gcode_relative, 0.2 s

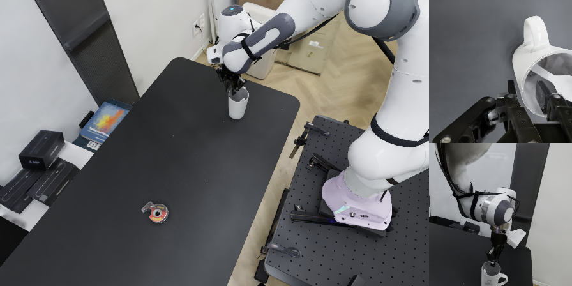R 520 -251 130, -5 2 -100, -96 28 5, 29. Camera 281 455 944, 21 -47 -86, -91 -41 0

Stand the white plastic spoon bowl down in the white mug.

G91 G1 X-12.6 Y12.4 Z17.9 A-2.8 B0.5 C-6.1 S27.8
